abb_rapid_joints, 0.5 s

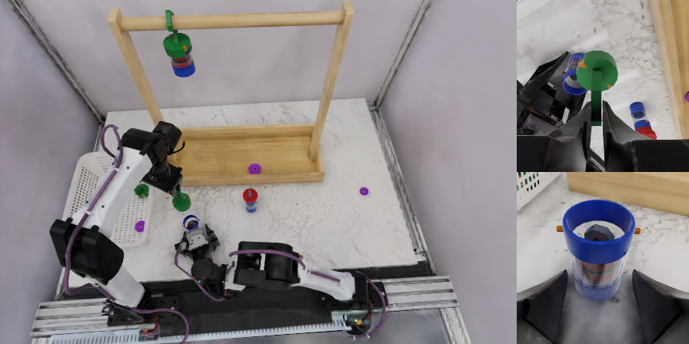R joints 80 143 68 73 62 -2, 232 164 18, 95 31 -4, 31 -95 5, 69. L joints -21 99 97 -85 -12 -84, 297 197 186, 10 19 -98, 90 -44 1, 10. Camera -105 -36 965, 50 -2 -87, -6 -100 -1
T_ROB_R: MoveAbsJ [79.5,142.9,67.6,73.2,62.1,-2.1], vmax, fine, tool0;
T_ROB_R: g_MoveTo 69.0;
T_ROB_L: MoveAbsJ [-20.6,99.5,96.7,-84.9,-12.2,-83.8], vmax, fine, tool0;
T_ROB_L: g_MoveTo 9.9;

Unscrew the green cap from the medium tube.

T_ROB_R: MoveAbsJ [85.8,124.7,61.7,62.7,69.2,-3.1], vmax, fine, tool0;
T_ROB_R: g_MoveTo 70.4;
T_ROB_L: MoveAbsJ [-12.8,110.7,90.2,-66.6,-8.6,-75.0], vmax, fine, tool0;
T_ROB_L: g_MoveTo 0.0;
